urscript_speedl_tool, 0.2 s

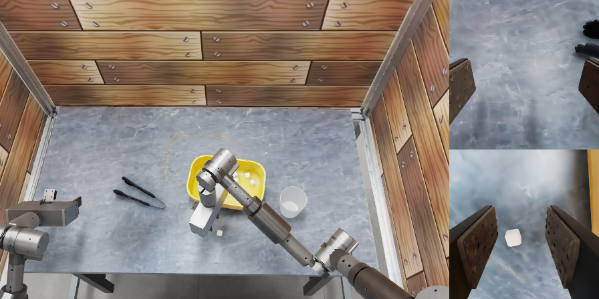R -53 1136 383, 0 100 -1, 43 0 90, 36. L -478 1041 412, 2 81 59, 100 -1 -1, 78. Camera 1188, -1 87 49, 100 1 0

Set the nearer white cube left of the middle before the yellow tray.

speedl(in_tool([-0.084, -0.039, 0.001, -0.03, 0.02, -1.62]), a=5) # right
rq_move(140) # right
speedl(in_tool([0.000, 0.000, 0.000, 0.00, 0.00, 0.00]), a=5) # left
rq_move(0) # left
